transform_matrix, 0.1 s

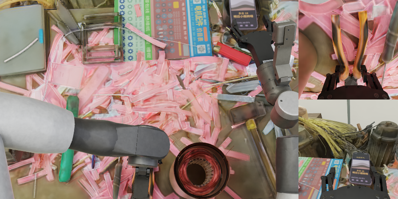R 574 -233 182, 96 13 -26, 13 -99 -2, 72. L 259 43 20, 1 0 -100, 15 99 0, 42. Camera 156 36 1020, 26 -1 -97, -4 -100 0
right matrix: 0.257 0.131 0.957 0.574 0.019 -0.991 0.130 -0.233 0.966 -0.015 -0.258 0.182; gripper: 0.072
left matrix: -0.988 0.154 0.005 0.259 0.154 0.988 0.002 0.043 -0.005 0.003 -1.000 0.020; gripper: 0.042

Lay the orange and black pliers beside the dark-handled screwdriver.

left matrix: -0.987 0.162 -0.002 0.258 0.162 0.987 0.000 0.042 0.002 0.000 -1.000 0.020; gripper: 0.055
